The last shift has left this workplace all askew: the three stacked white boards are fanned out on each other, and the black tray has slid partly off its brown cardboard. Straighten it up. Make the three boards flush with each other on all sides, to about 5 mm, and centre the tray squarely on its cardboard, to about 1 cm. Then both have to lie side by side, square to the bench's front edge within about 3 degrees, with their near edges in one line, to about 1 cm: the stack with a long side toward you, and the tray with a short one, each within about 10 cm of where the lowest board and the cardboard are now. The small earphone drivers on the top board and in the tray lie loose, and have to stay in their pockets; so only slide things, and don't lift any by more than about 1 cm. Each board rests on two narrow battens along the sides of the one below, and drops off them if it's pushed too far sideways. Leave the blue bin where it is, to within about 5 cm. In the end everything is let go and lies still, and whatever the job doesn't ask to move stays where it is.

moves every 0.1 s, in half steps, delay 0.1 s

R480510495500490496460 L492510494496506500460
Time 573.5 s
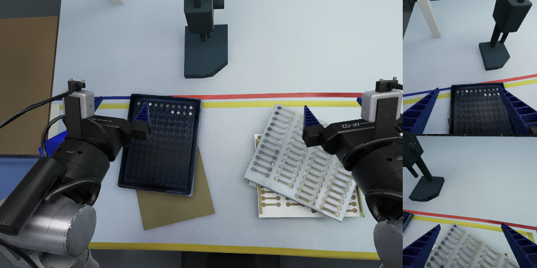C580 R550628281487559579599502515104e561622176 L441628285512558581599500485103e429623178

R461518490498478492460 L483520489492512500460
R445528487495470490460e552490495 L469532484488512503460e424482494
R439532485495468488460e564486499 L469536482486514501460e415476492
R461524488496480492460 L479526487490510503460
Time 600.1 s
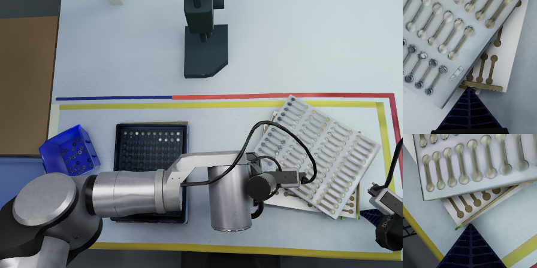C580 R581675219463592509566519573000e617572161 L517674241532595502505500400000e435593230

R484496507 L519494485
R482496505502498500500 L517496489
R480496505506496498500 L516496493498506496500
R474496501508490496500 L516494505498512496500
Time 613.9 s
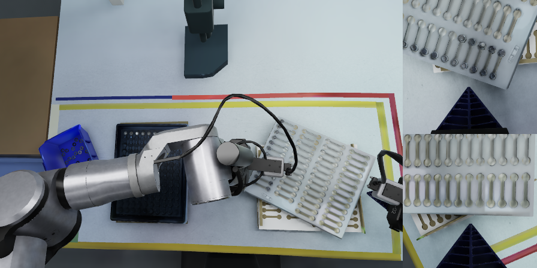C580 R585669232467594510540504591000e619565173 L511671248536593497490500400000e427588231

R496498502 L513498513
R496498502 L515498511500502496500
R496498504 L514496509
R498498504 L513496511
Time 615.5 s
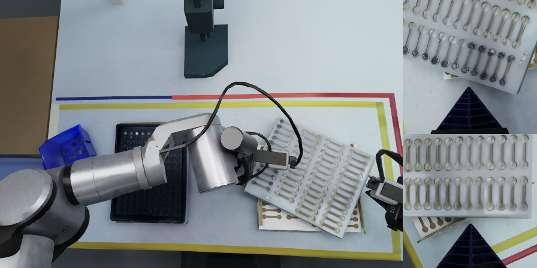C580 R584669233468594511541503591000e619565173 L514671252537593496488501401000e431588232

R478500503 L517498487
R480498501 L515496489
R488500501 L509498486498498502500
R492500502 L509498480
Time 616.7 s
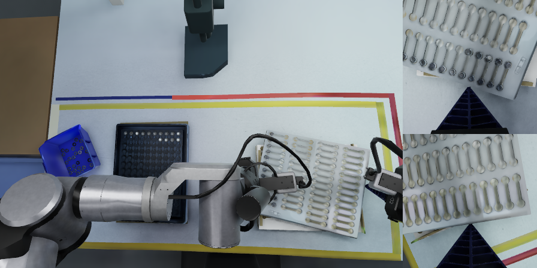C580 R584669237467594507537506593000e618569177 L516670238534594506512502401000e430593229

R490500507498498504500 L512498461496494498500e507524484
R488500503 L511498477e505518488
R488500503 L511498477498496498500
R488500503 L511498479500494498500
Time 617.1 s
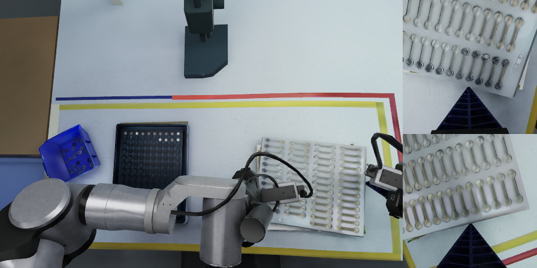C580 R584669238467594506536506593000e618570178 L516670233533594507517501401000e431596227

R488500503498498504500 L513498477
R486500501 L511498477498498498500
R486500501 L511496479498496498500
R486500501 L511498479498496498500
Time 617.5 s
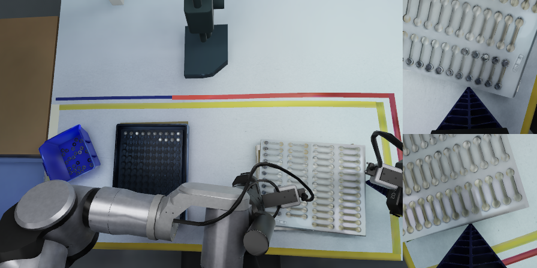C580 R584668239467594506535507593000e617570179 L516670230532594508521501402000e432597226

R486502501 L511498481
R486502499 L511498485
R488500499 L509496490
R488500499 L510496492
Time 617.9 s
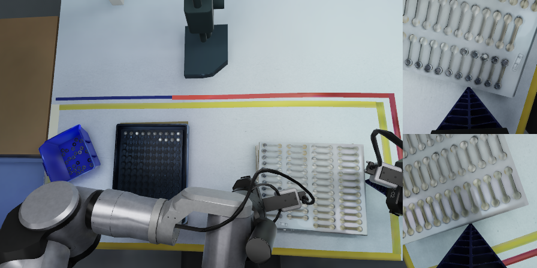C580 R584669239466594506535507593000e617571179 L517671229532594509523501403000e432598226

R488500497 L510496492
R488500497 L510498493
R488500497 L510498493
R488500497 L510498493
R488500497 L510498493
R488500499 L510498493
R488500497 L510498493
R488500497 L510498493
R488500497 L510498493
R488500497 L510498493
R486500501 L509498488
R486500503 L509498484
R486500503 L511496483
R490500499 L511496489
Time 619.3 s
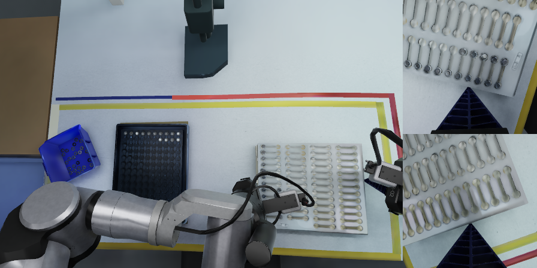C580 R583668240466594506535507593000e617571179 L516671227532594508523501403000e432598226

R496500498 L506498496
R502500500 L500500500
R508500500 L494500500
R514500499 L488500501
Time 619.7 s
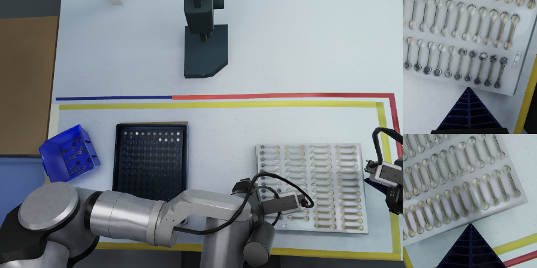C580 R583668240465593505535508594000e617571179 L516670227533594508522501402000e431598226

R522480499 L480480499
R526460499 L478460499
R526442509500498500540 L476442507500498500540
R527434513498498500540 L475434513500498500540
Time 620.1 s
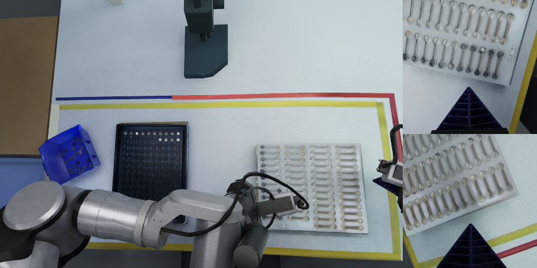C580 R587663240464593505534508594005e618567179 L513665227533594508522500402006e427595227

R531432524500502498540 L477432523502500500540
R528434533502502498540 L478434531502500500540
R526434535502500498540e499496510 L478434535500500500540e481474511
R526434535502500498540e497504514 L478434535500500500540e482474509
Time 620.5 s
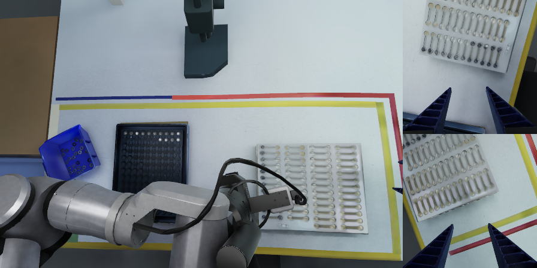C580 R591649244464593504534509593068e619560181 L508651232534594508522500402069e423588230

R522446533502500500528 L483448529500498500526
R517458525500500500513 L485460525502498500511
R511480513 L491480512
R504496504 L494496504
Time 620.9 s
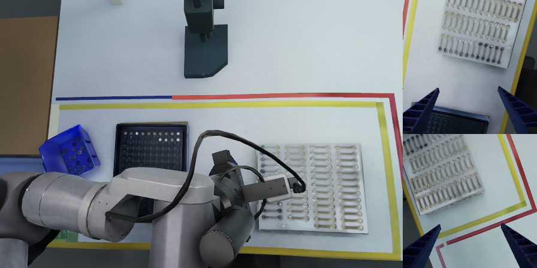C580 R595639250464593504534509594103e618560183 L506641237534594508522500403103e421584232

R504502498 L496502498
L496502500
L496502500
L496502500
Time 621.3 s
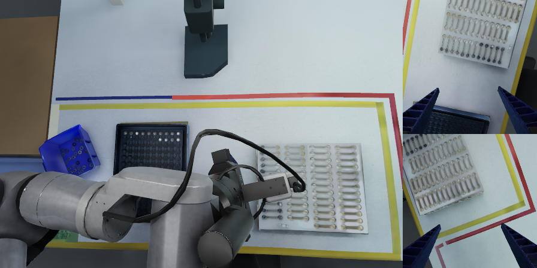C580 R595638250464593504534509594103e618560184 L506640237534594508522500403103e420584232

L496502500
hold
hold
hold
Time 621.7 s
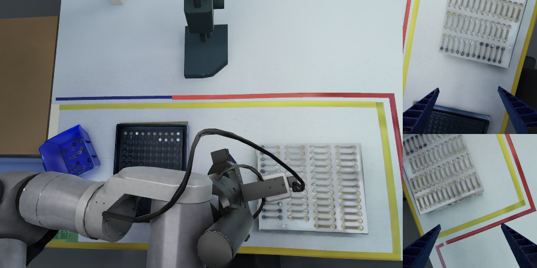C580 R595639250464593504534509594103e618560184 L505640237534594508523500403103e420584232

hold
hold
hold
hold
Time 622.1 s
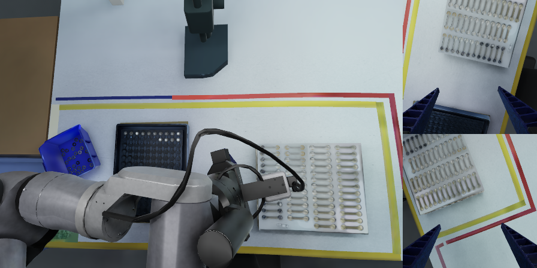C580 R595639250464593504534509594103e618560184 L505640237534594508523500403103e420584232

done
